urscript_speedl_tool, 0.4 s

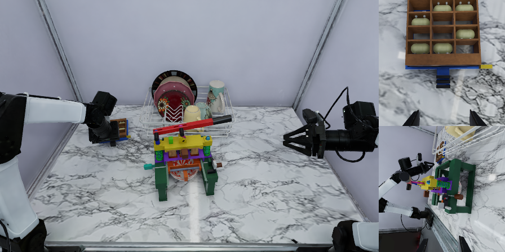R 302 423 444, -89 32 34, 39 91 16, 29. L -314 575 605, -11 86 49, 97 0 23, 52. Camera 652, 1 64 77, 100 -2 0

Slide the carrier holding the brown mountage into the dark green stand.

speedl(in_tool([0.000, 0.000, 0.000, 0.00, 0.00, 0.00]), a=5) # right
rq_move(173) # right
speedl(in_tool([-0.001, -0.003, 0.077, -0.01, -0.01, -0.01]), a=5) # left
rq_move(126) # left
